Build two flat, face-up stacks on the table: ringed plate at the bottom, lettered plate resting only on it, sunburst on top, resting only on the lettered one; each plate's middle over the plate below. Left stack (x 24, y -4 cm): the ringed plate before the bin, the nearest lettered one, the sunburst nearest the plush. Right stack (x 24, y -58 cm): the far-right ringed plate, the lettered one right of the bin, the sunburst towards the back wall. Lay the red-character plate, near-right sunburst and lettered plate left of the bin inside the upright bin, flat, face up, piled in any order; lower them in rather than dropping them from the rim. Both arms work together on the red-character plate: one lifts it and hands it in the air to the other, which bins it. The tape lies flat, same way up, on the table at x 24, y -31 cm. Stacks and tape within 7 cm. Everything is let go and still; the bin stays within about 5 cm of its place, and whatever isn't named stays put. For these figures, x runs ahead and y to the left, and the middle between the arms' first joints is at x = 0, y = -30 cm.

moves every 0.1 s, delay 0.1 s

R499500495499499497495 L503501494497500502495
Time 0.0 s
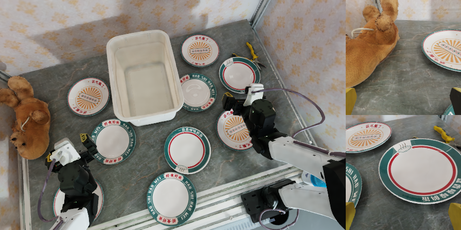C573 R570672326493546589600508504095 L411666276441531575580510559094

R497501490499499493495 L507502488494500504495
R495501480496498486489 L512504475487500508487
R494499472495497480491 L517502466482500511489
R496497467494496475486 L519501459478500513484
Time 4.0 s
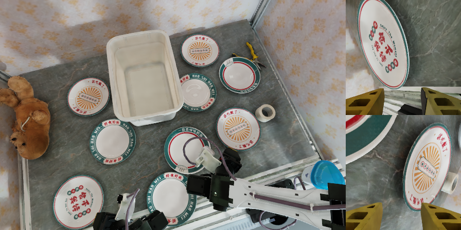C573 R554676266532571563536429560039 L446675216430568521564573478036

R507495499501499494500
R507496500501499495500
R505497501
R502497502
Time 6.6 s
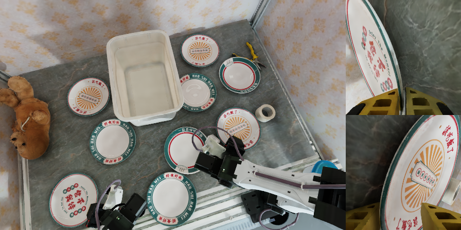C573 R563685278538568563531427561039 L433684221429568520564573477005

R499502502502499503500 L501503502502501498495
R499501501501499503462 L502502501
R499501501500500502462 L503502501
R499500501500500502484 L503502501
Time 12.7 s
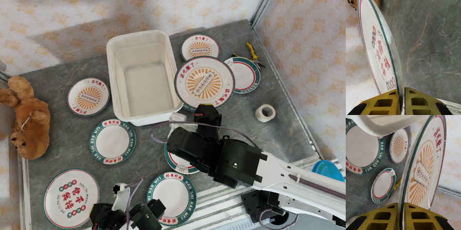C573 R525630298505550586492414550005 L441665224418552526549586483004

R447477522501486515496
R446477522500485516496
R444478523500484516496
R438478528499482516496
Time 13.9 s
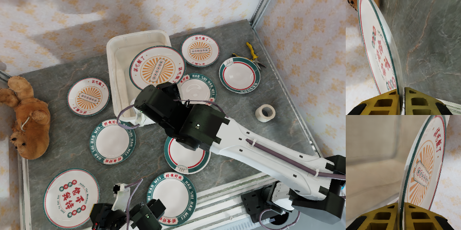C573 R496630311481562576474422557005 L441665224418552526549586483004

R459472515504489518496
R461472514504490518496
R463473512504491518496
R464473511504491518496
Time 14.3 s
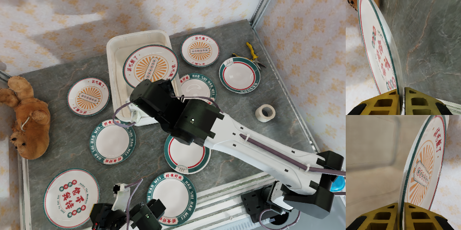C573 R492630313477563574472423557005 L441665224418552526549586483004

R465473512504491518496
R465473512504491518496
R467473511504492518496
R470473509504492518496
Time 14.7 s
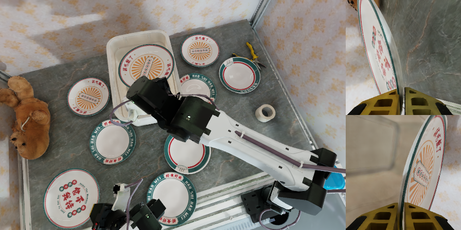C573 R489630314475564573470423557005 L441665224418552526549586483004

R472473508504493518496
R473472508504494518496
R474472508504494518496
R474472508504494518496
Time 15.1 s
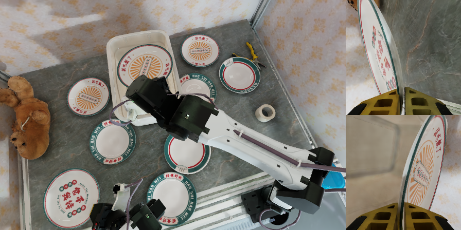C573 R488630314473564572470423557005 L441665224418552526549586483004

R475473507505495517496
R477475507505496515496
R479477506505496514496
R482480506505497512496
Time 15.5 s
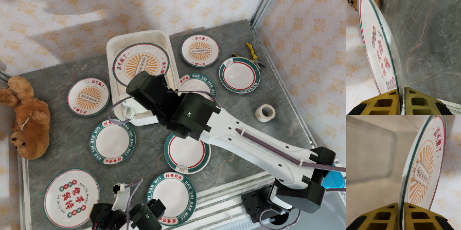C573 R486628315467563571473422557005 L441665224418552526549586483004

R487485506505499509496
R491488506504500507496
R494491505504500505496
R496494503503500503496
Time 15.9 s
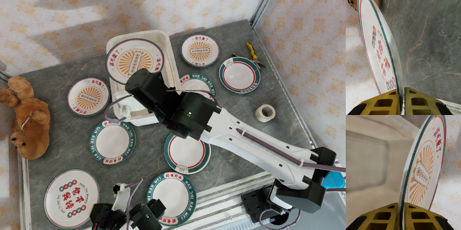C573 R483625315462559571477419555005 L441665224418552526549586483004

R499497502
hold
R502502500
R502503499
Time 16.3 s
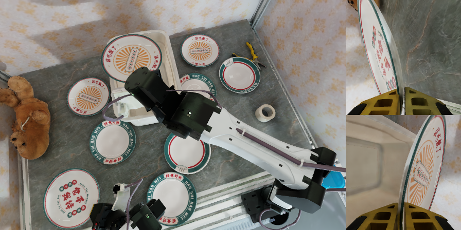C573 R481623316460556573480417553005 L441665224418552526549586483004

R502503499
R505514503497501496496
R509524507496502494496
R512537512493502491496
R513550514491502488496
R509547508491501489496
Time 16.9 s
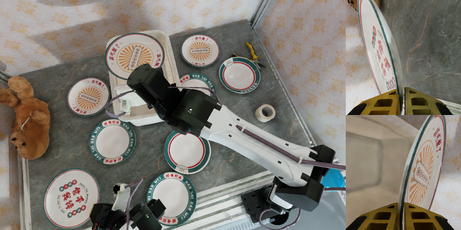C573 R484627321464558573479419554005 L441665224418552526549586483004

R505550506489499490496
R503551505487498491496
R502546505488498492496
R502550506487499491496
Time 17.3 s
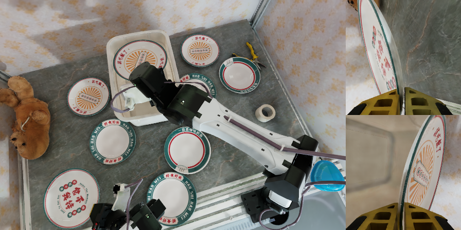C573 R484640325468566568474425561005 L441665224418552526549586483004

R501547507487499492496
R499535505489499495496
R499535502489499496496
R500539500489499495496
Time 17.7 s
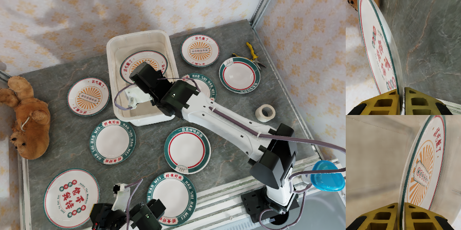C573 R484653328473573562470432567005 L441665224418552526549586483004

R500532498491499496496
R501537497490499496496
R501540496489499496496
R501540496490500496508
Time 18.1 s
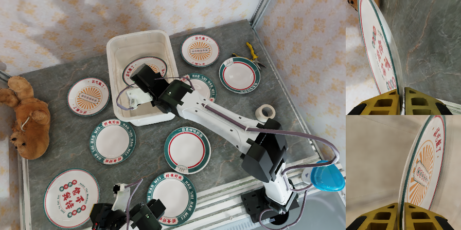C573 R484662329474578558468437571005 L441665224418552526549586483004

R501539496491500496500
R502532493491500496514
R503526491491500497500
R505528489489500496496
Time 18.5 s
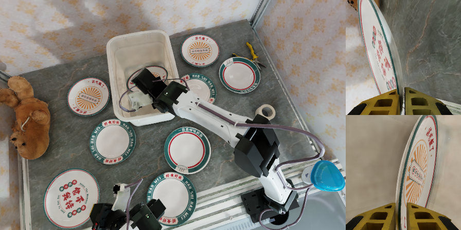C573 R484670330476581554466441573018 L441665224418552526549586483004

R507536486487500494490
R509541484485500493500
R512544482484500491500
R513541480484500491500
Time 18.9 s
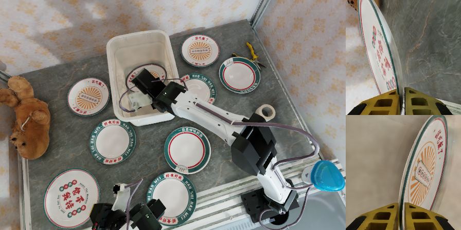C573 R483675330476582552465443575006 L441665224418552526549586483004

R514540479484501491500
R515539478484501491513
R516540478484501490513
R516526480487500491508 L503497501500504500497
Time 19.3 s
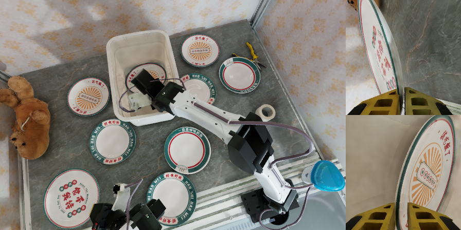C573 R483678329477584549465446576018 L441665224418552526549586483004

R515509483490500493500 L506495503500509500497
R512489487494500495500 L509491505500514501497
R511475489497500496500 L511488506500519502497
R511465490499500497500 L510487507499520504497
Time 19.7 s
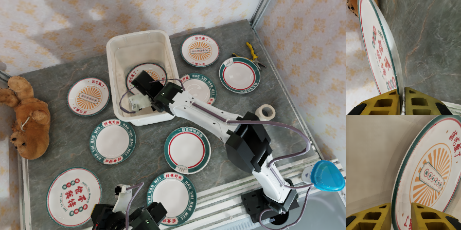C573 R483677329477584549465446577019 L444664225423554534550584480004

R512455490502500498500 L510485508499521505497
R512447490504500498500 L510484509499521506497
R512443490505500499500 L510483510499522506497
R512443489506500499500 L510483510499522507497
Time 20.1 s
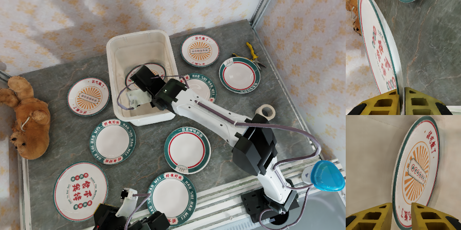C573 R482664331474579555468439573019 L448661227431555547548583472004

R512448487506500498500 L510482510499522507497
R511454485506500498500 L512483510500522507497
R509470484503500496500 L510486509501518507497
R508472481503497497505 L514483511502521507497
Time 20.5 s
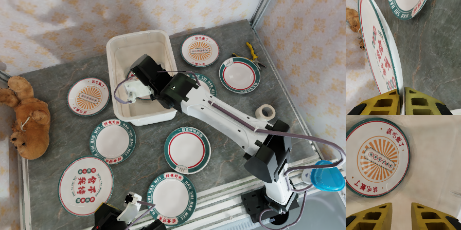C573 R483647332470571564473430566019 L450658228440555558541583463004

R509471479503494497505 L518480512502525506497
R515473468502490497507 L522477513503527504497
R520478458501487496505 L524476514504527503497
R519487453500486495500 L525479515505524503497
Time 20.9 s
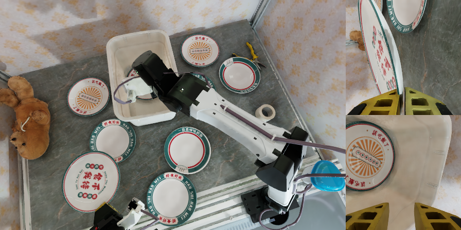C573 R487636328465565568472424558028 L452653229451555568530583453004

R516494450498485496505 L528479516505523502497
R514500448497484496500 L529478516506522500497
R516505445497484496500 L531477516507521498497
R513507453496486496500 L530478515508518497497
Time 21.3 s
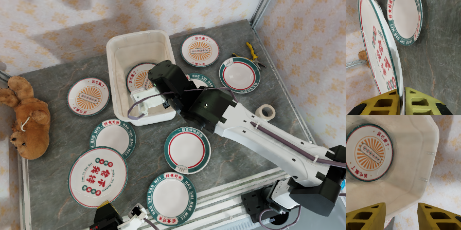C573 R492630318458561567467421552032 L455651230462556573519583447004

R513506452496486496500 L531476516508517496497
R514506451496485497500 L532474517508518495497
R518509445496483496500 L534472518509519494497
R515510452496485496500 L533473516509516492497
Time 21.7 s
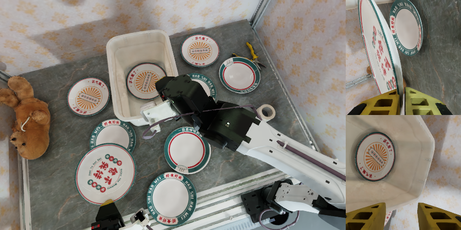C573 R498626306449558563463419545032 L459648232475556579505582444004

R514508452496484496507 L533474516508516492497
R514510450496483496507 L534474517506516491497
R517514445496481495500 L536471518506518490497
R515515452495483495500 L535472517507516489497
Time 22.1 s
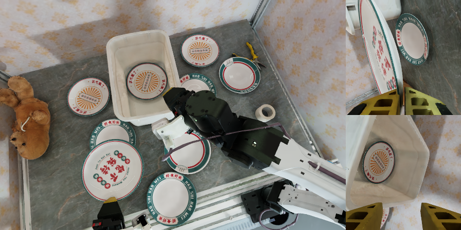C573 R503622295440554559460416537038 L461645234484556581495582442004

R515513452496483496500 L538469518508517488497
R515515450495482496500 L539467519508518487497
R518518443495480495500 L540464521508520486497
R515517451495483494500 L539463520509518485497
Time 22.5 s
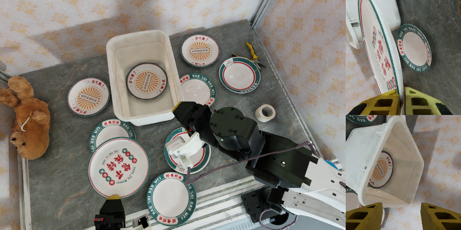C573 R507618284431549552460413529038 L464644236493559580486579440004

R516518451494483494500 L542460521510519484497
R518522449493483492500 L544455523511521483497
R521527445493482491500 L544451525512522481497
R520528450493483490500 L544448525514520480497
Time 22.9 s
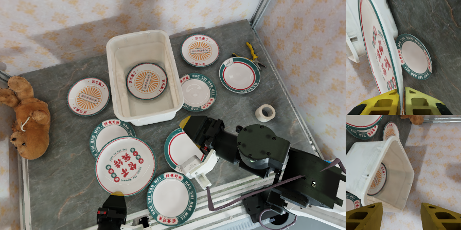C573 R511612275423544546462410521038 L465645238500564577479575438004

R514531464492488489500 L543446522516517480497
R513534467491489488500 L545440524517519479497
R509539473491491486500 L541440524518515479497
R509538476491492487500 L537439524519512479497
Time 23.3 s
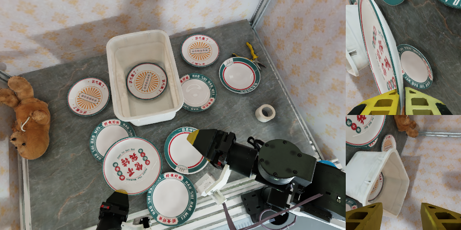C573 R514610267418541539462409516038 L468646239510568573473572436004

R508536481491494487500 L537439523520510479497
R508536483491494487500 L535440522520508479497
R511535477492492488500 L537437526519511479497
R510534477492492488500 L536437526520510479497
